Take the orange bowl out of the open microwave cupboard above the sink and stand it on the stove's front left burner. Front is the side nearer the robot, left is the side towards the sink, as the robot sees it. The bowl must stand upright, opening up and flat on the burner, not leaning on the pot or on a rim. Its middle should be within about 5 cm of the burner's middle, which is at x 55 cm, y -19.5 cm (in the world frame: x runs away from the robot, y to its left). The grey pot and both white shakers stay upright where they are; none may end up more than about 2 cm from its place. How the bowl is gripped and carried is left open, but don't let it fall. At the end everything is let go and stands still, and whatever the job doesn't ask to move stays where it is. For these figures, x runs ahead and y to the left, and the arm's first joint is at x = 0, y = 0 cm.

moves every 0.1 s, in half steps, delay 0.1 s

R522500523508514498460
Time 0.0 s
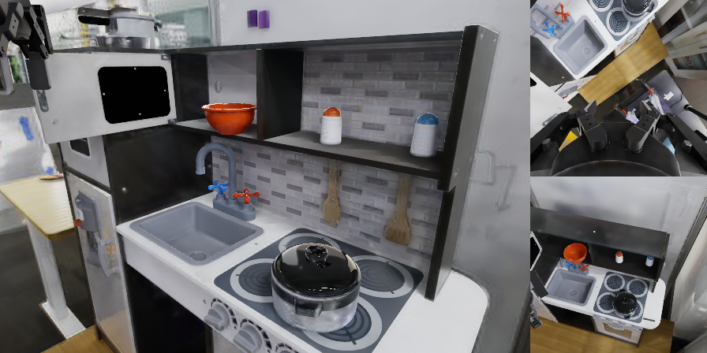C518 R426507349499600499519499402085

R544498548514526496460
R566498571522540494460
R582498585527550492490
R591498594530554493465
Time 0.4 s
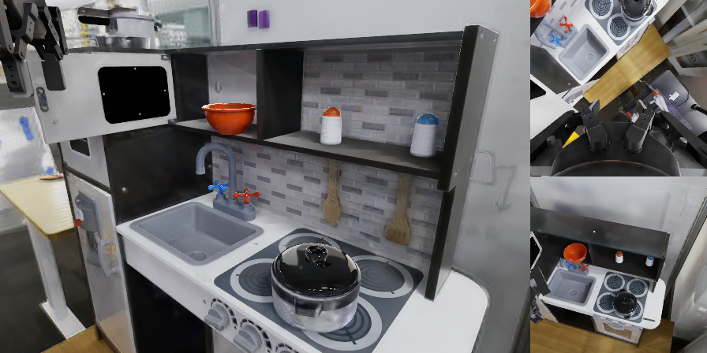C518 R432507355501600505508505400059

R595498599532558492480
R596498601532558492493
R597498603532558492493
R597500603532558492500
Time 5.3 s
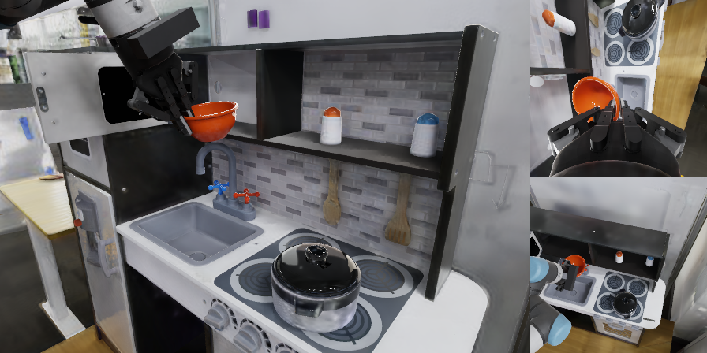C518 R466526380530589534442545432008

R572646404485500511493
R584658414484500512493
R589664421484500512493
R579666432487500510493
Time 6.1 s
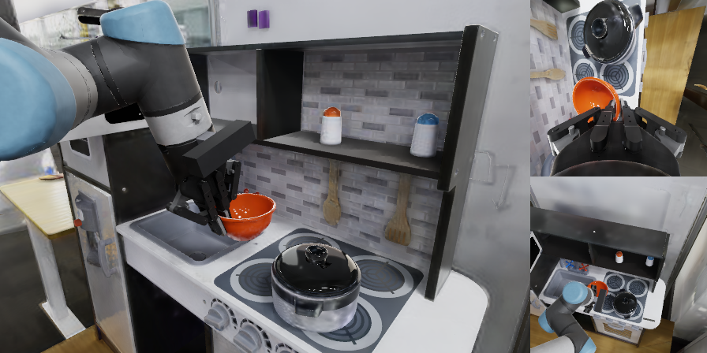C518 R483562362522594524439533428008

R516590486
R509560491
R505538496
R501522497
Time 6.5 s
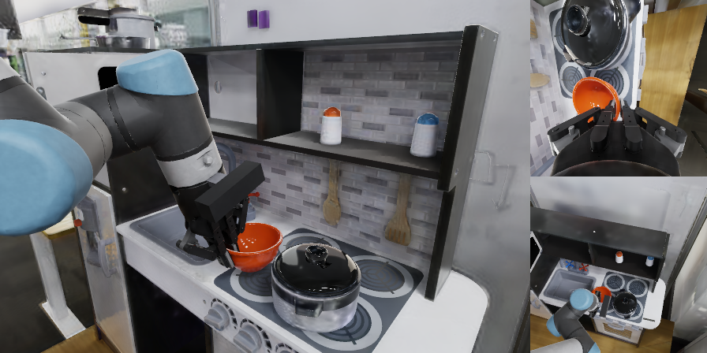C518 R485572360522595524439532428008

R500512500
R500508500
R500504500
hold
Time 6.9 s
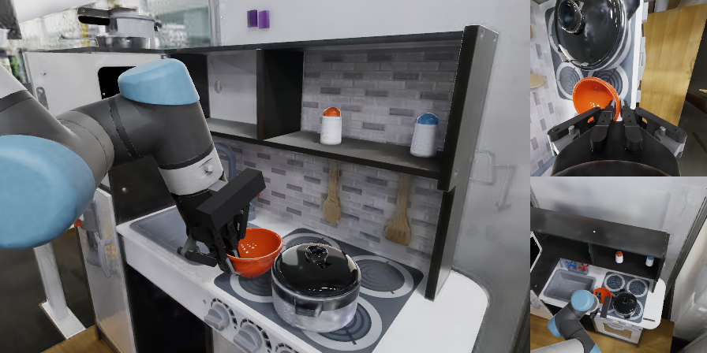C518 R485573360522595523439532428008

hold
hold
hold
R500498500500500500531
R500498500500500500531
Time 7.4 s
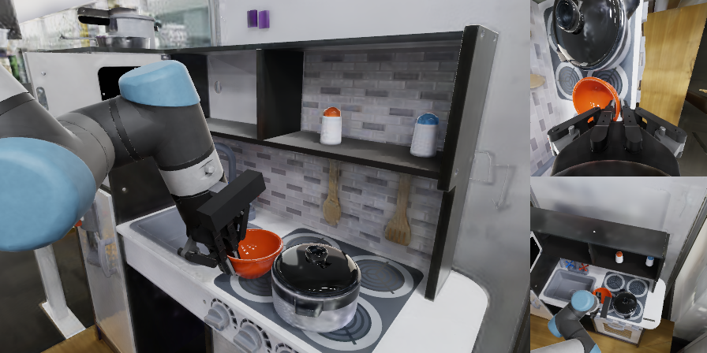C518 R485574360522595523439532428008

R500498500500500500531
R500498500500500500531
R495474494500500500522
R490450489500500500507
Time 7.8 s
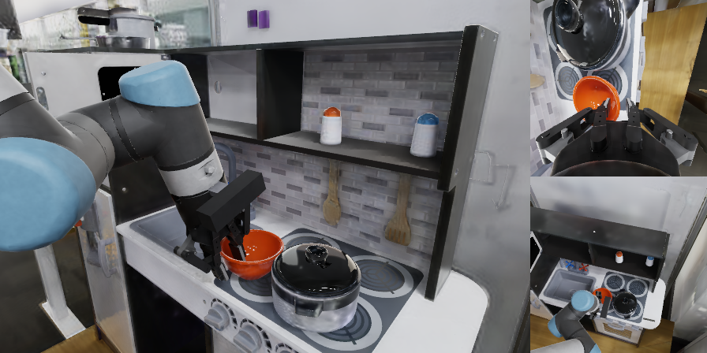C518 R485573360522595523439532428038

R482416480
R474388473
R474386473
R474390473
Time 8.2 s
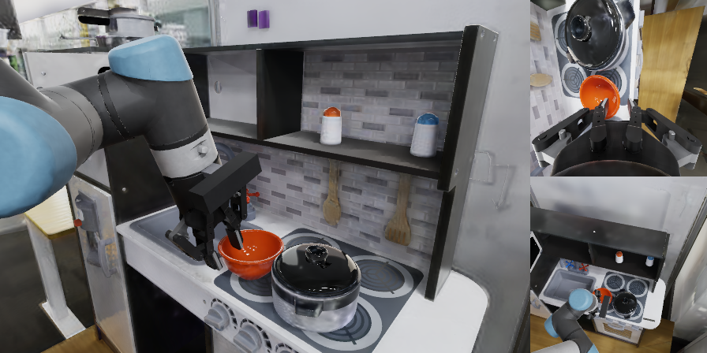C518 R483563358522595523439532428038

R482418480
R488446488
R495468494
R498482496
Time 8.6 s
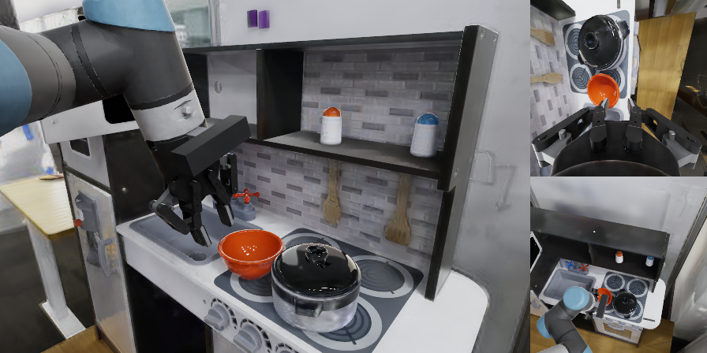C518 R480555355522595523438532428038

R500490500
R502494499
R503496501
hold
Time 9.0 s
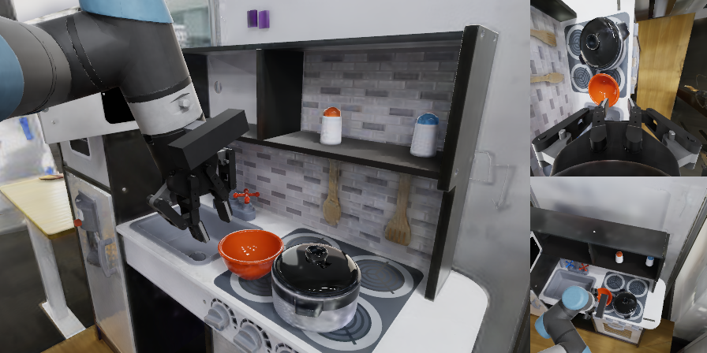C518 R480553355522595523439532428038

hold
hold
hold
hold
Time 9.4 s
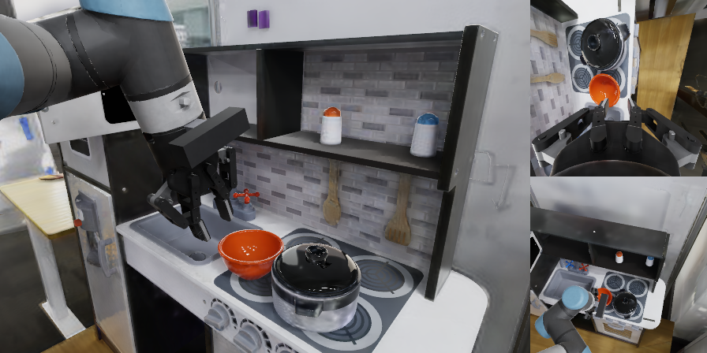C518 R480553355522595523439532428038

hold
hold
hold
hold
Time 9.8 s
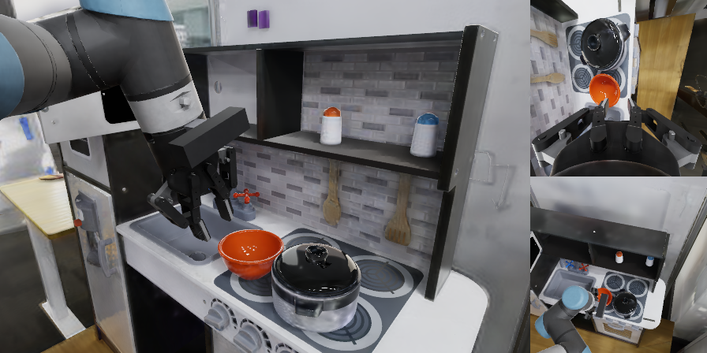C518 R480553355522595523439532428038

hold
hold
hold
hold
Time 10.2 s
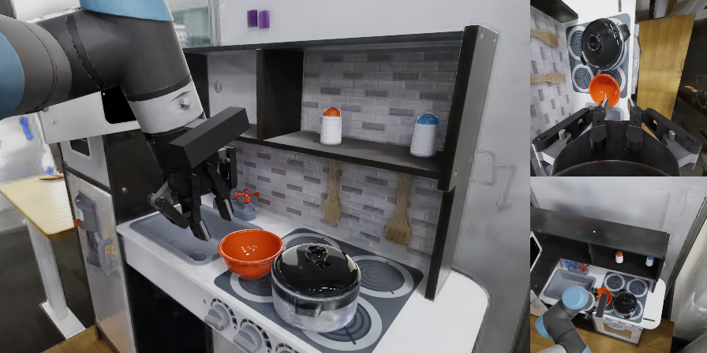C518 R480553355522595523439532428038

done
